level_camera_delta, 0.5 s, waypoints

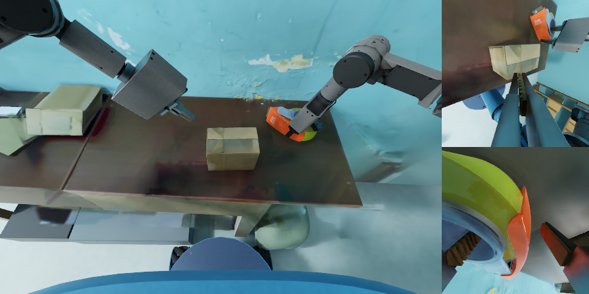R 246 497 397, -15 98 14, -69 -1 -73, 67. L -77 348 313, 64 77 0, 77 -64 -2, 0. Base. Head 0 57. Camera 546, 0 84 54, 100 0 0

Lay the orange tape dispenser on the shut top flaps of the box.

R500505500500500500501 L500500500500500500500 B500500500 E500501
